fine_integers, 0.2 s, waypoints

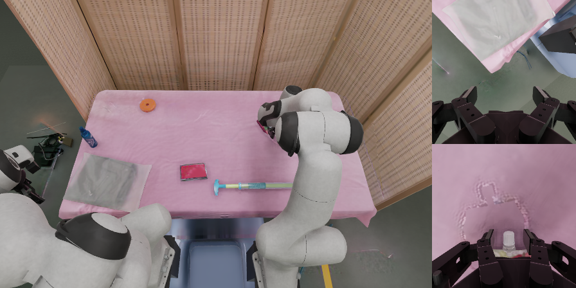R 591 -299 22, -1 0 -100, -51 86 0, 43. L 132 616 291, 0 0 -100, -65 -76 0, 85. Camera -147 2 1131, 51 1 -86, 4 -100 2
59125,-29893,2159,8340,-30234,-11,4332,13225,61628,29057,-29485,10811,38,8472

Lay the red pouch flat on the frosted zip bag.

59282,-29931,2107,8348,-30237,-69,280,13187,61686,29108,-29492,10830,51,8493
